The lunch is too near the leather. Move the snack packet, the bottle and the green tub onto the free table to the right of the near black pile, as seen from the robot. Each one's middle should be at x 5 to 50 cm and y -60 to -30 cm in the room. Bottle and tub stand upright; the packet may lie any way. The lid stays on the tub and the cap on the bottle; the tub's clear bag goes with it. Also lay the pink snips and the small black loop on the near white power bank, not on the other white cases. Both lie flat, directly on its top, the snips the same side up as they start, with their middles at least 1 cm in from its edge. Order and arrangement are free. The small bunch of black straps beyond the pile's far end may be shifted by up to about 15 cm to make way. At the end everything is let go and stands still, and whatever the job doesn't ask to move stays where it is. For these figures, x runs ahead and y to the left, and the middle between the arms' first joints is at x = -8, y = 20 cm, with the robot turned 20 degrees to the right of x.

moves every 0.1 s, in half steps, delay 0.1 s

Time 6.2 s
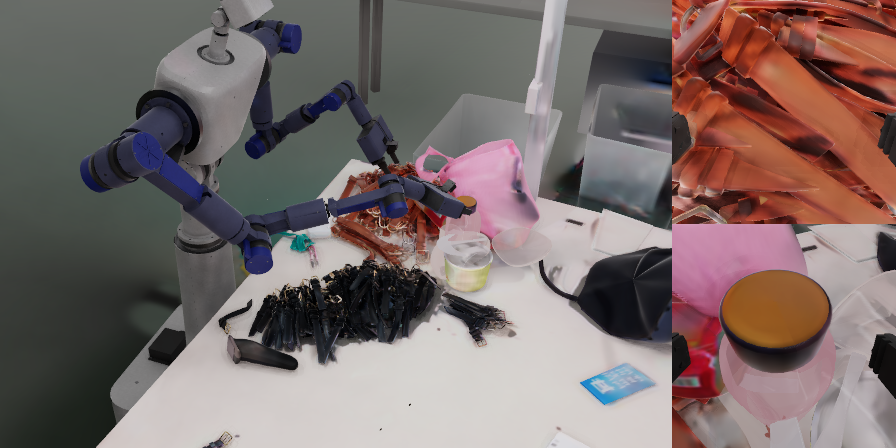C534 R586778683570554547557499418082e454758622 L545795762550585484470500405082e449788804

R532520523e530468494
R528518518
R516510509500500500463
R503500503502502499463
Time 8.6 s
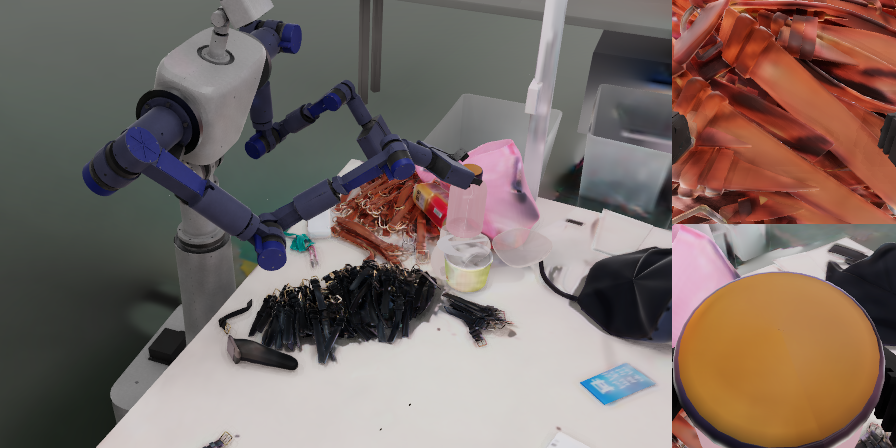C534 R588744665575553540548499412061e463751612 L545795762550585484470500405082e449788804

R475520366500518500490
R477522364500518500490
R477520364498518501490
R475520365498518501490
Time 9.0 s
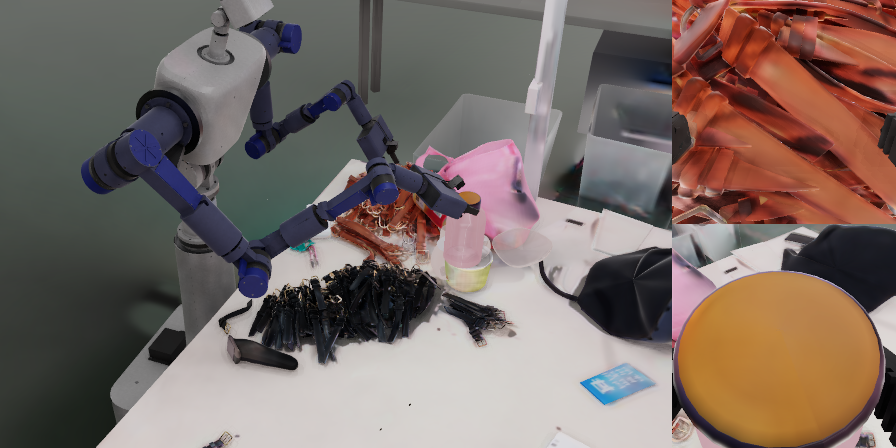C534 R583748633580553528534499406061e456762598 L545795762550585484470500405082e449788804

R475518366500518500490
R475520365500518500490
R475518365500518500490
R475518365500518500490
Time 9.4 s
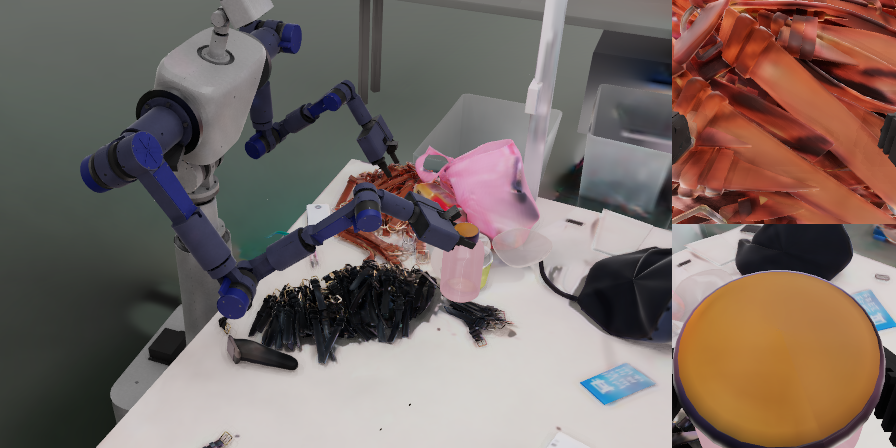C534 R578752609583553519523499403061e450767588 L545795762550585484470500405082e449788804

R475518366500518500490
R475520365500518500490e471516460
R473520367500518500490
R473518365500518500490
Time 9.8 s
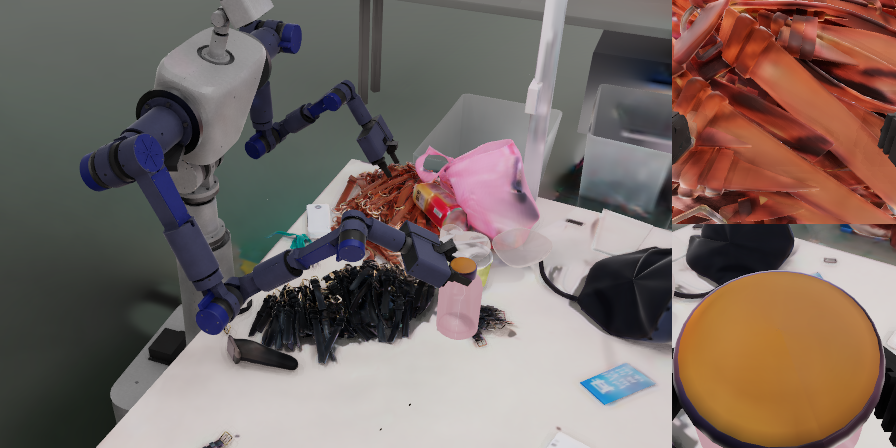C534 R573756577585553507508500400061e443771577 L545795762550585484470500405082e449788804

R475518365498518501490
R475516365500518500490
R473516365500518500490
R473518365500518500490
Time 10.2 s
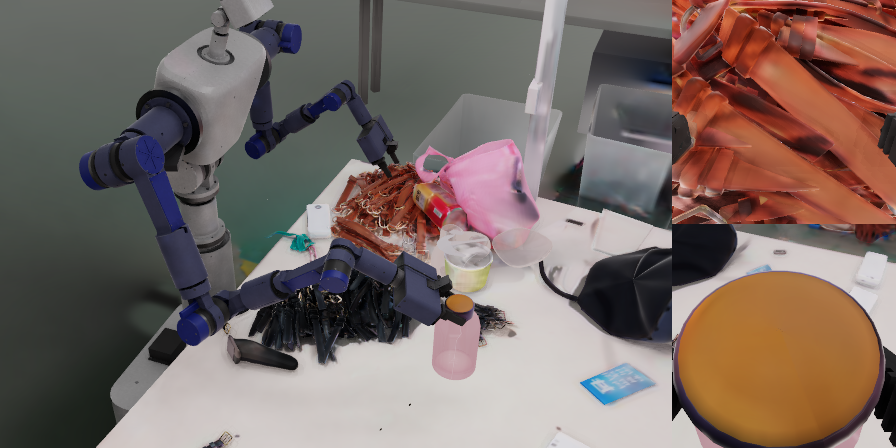C534 R567759548585553495495500400061e437773568 L545795762550585484470500405082e449788804

R476518368500518500490
R475516365500518500490
R474518375500516500490
R476518381500516500490
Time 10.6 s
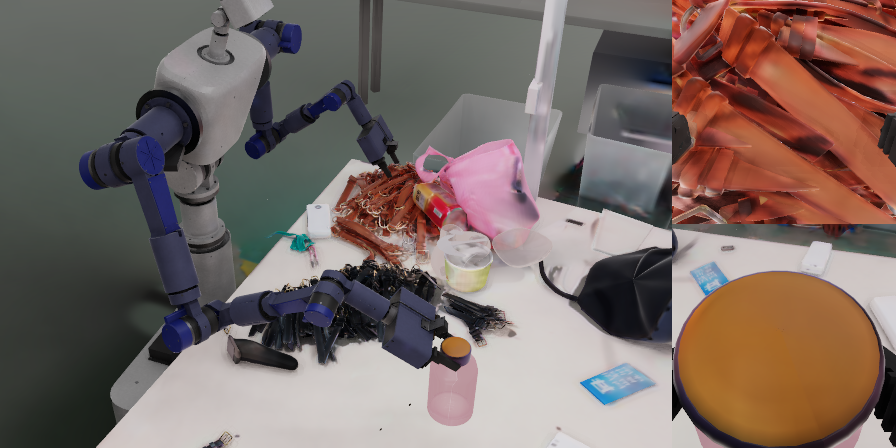C534 R562763520583553484482500402061e433772560 L545795762550585484470500405082e449788804

R484540419501510502490
R491562457498506501490
R496564478
R498564494
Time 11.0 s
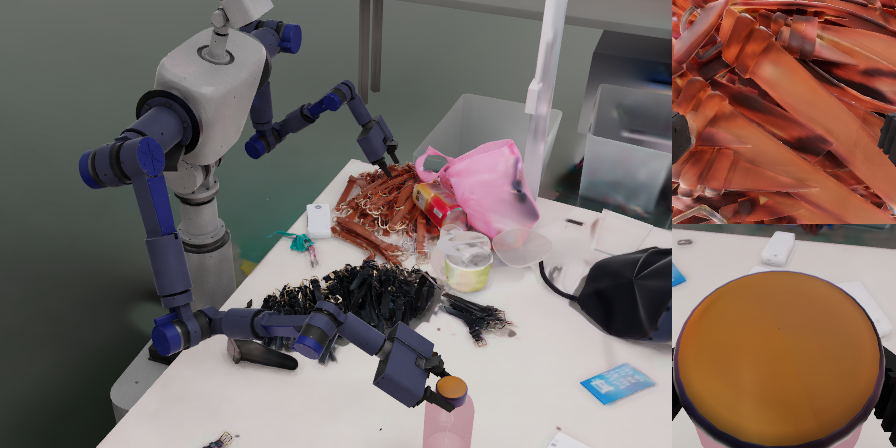C534 R559771504582553478474499403061e430772556 L545795762550585484470500405082e449788804

R500546500
R500530500
R501514502502500499522
R500504500500500500522
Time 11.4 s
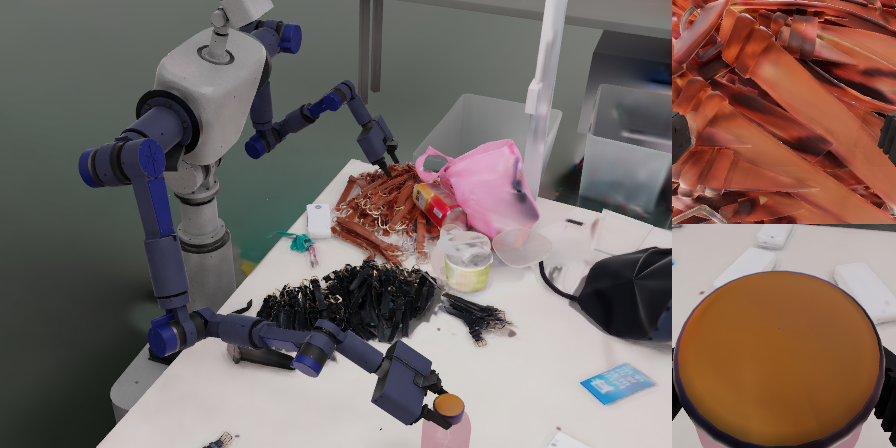C534 R558782503582553478474500403064e427775558 L545795762550585484470500405082e449788804

R500500500500500500514
hold
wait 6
R479486506
R457474511
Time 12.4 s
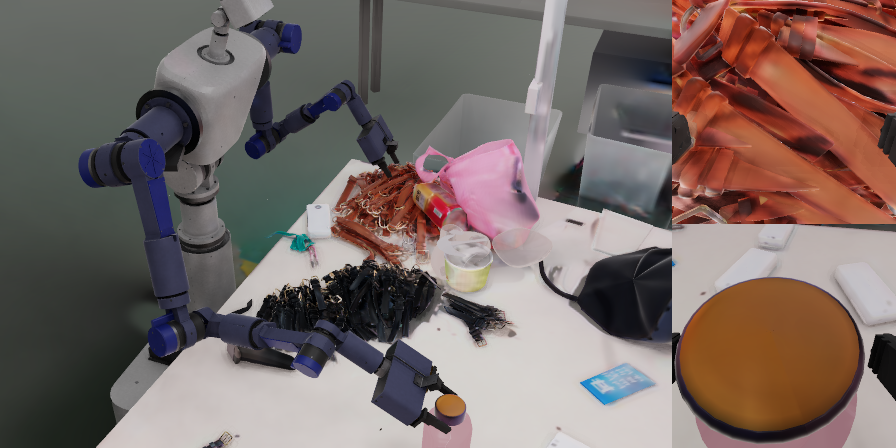C534 R558781504582553478474500403081e426775558 L545795762550585484470500405082e449788804

R440466524498498501500
R429456534497496499500
R457470564490484497500
R488486589482474496500
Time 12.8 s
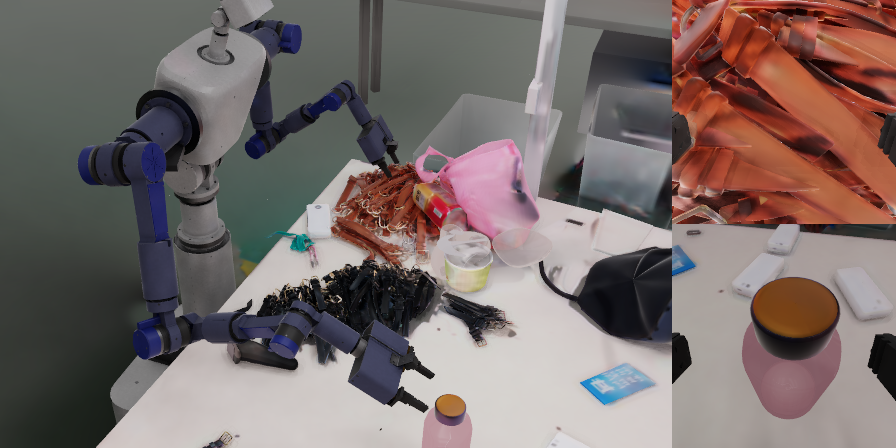C534 R548774509583552479476499403081e419778558 L545795762550585484470500405082e449788804

R504500611478468493500
R513502629476462492500
R515504631474462492500
R516502632474462492500
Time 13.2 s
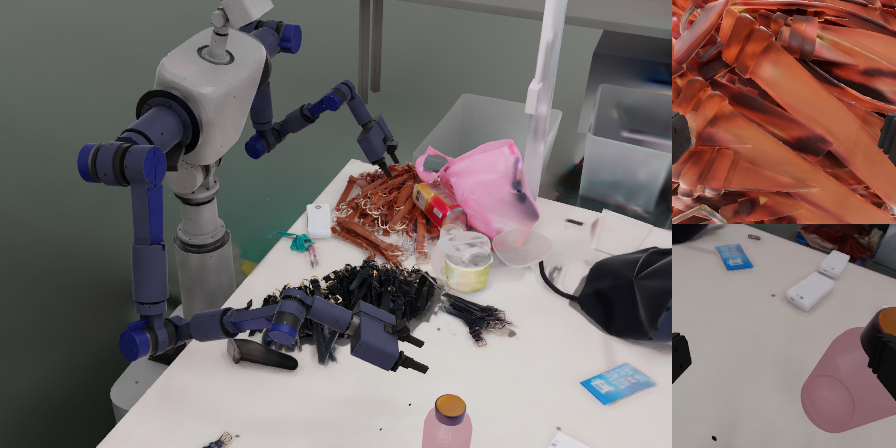C534 R547772532589546491499484401081e410782560 L545795762550585484470500405082e449788804

R514502633476462492500
R514500633476462492500
R514502633474462492500
R516500632473462491500
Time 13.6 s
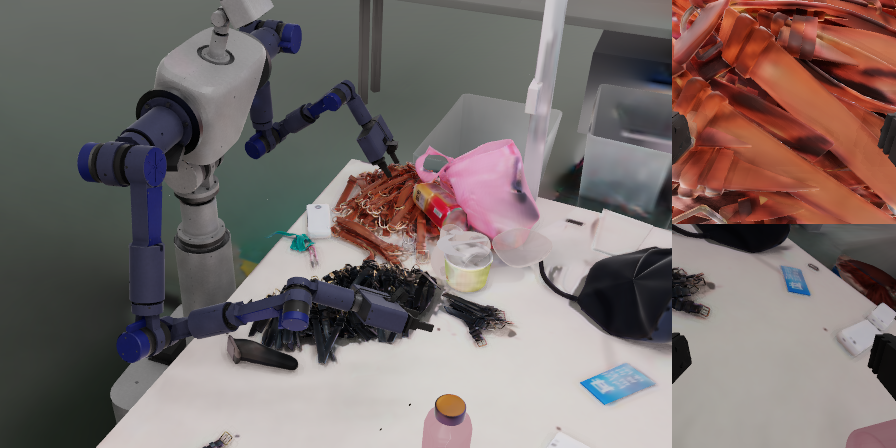C534 R551773564591540511528462412081e406782559 L545795762550585484470500405082e449788804

R516500632473462491500
R516500632476462492500e529484487
R516500632476462492500e539482490
R515500631474462492500
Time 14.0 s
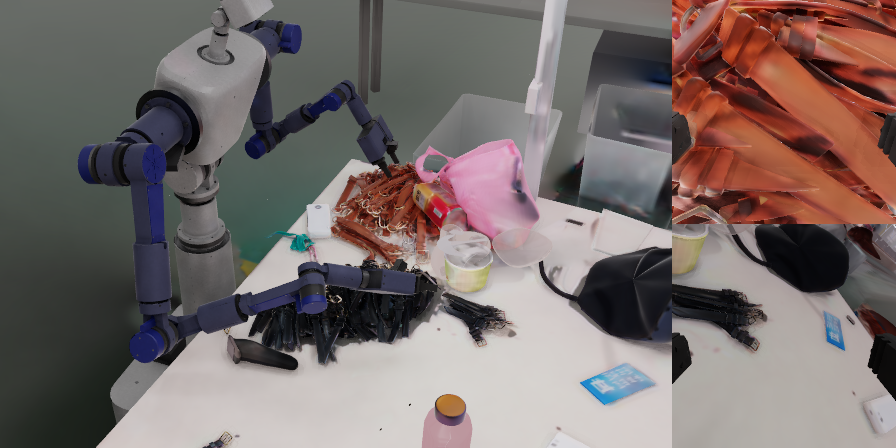C534 R554773592588538529547443433081e411780558 L545795762550585484470500405082e449788804

R514500633474462492500
R516498632474462492500
R515498631476462492500
R515498631476462492500
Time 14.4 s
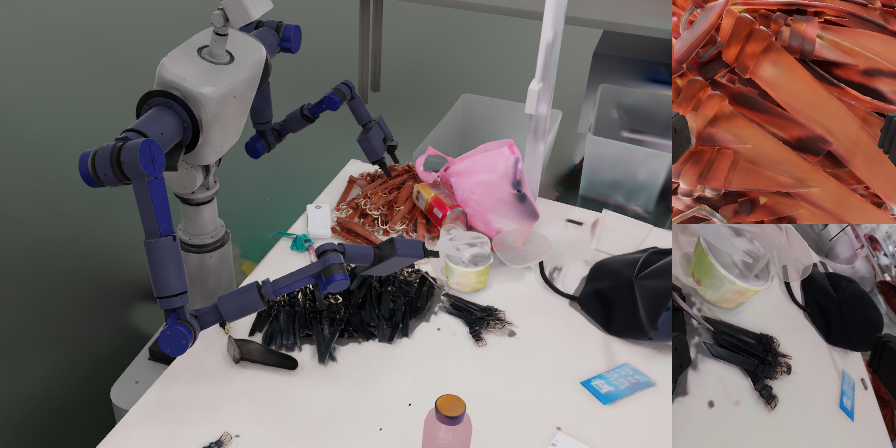C534 R557774620579540546559429462081e422776559 L545795762550585484470500405082e449788804

R514500633474462492500
R515500635474462492500
R518506632476464492500
R518512632478466493500
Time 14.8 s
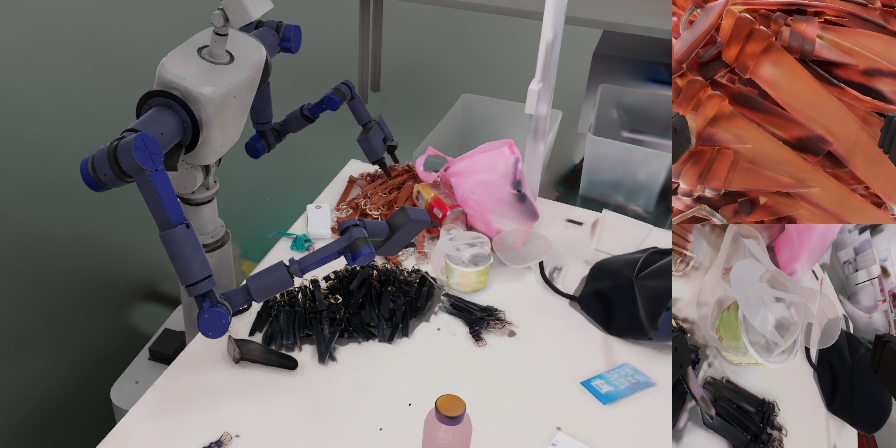C534 R560775648567547558560421494081e438770567 L545795762550585484470500405082e449788804

R520522631481470494500
R520530627483474493500
R521538622487478494500
R521542611490482497500
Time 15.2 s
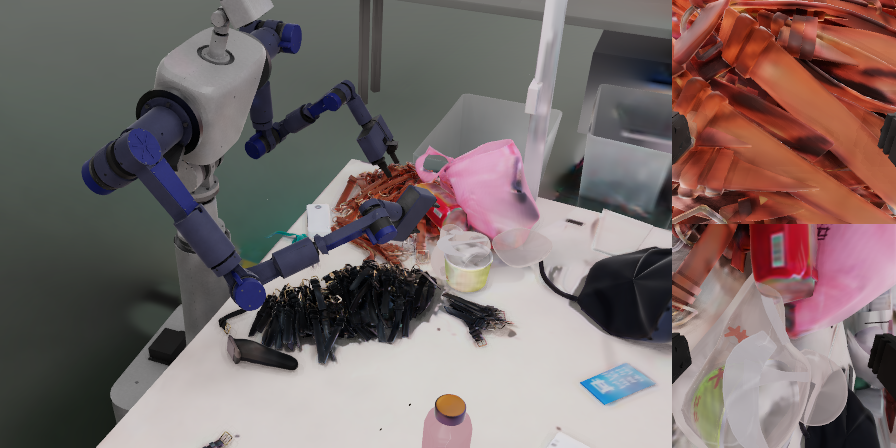C534 R564781674556552564555419518081e451763581 L545795762550585484470500405082e449788804

R515534584493488498500
R511520560495492498500
R506510530
R501502508
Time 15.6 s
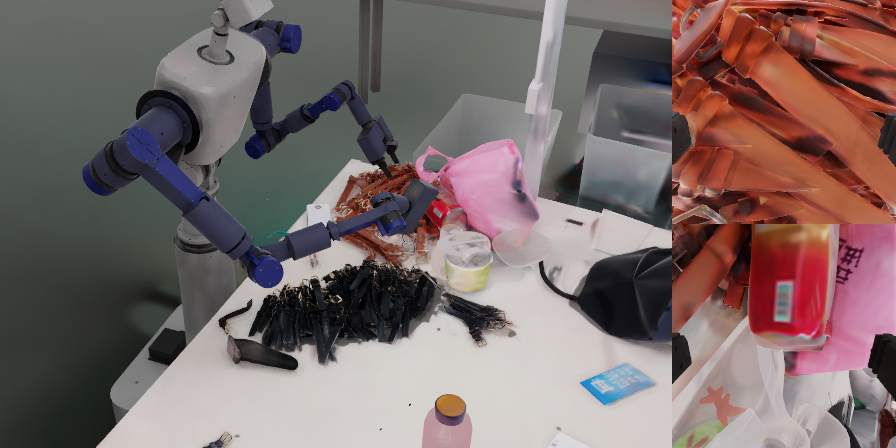C534 R567788690551555566552419527081e457759594 L545795762550585484470500405082e449788804

hold
hold
R517512524
R531524546
R533526556
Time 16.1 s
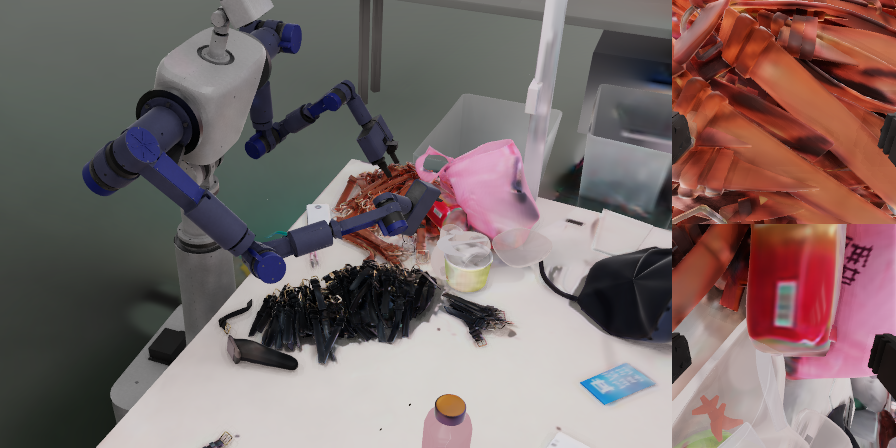C534 R569790693551555566552419528081e459757599 L545795762550585484470500405082e449788804

R537528555
R533528550
R529526545
R523520534
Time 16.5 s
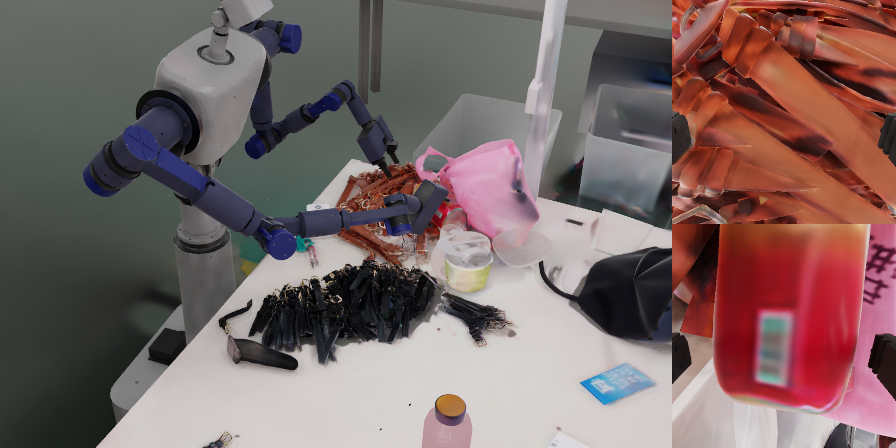C534 R576796703551555566551419528081e463750611 L545795762550585484470500405082e449788804

R516514526
R509506512501502502460
R502500506501502502460
R500500500500500500473
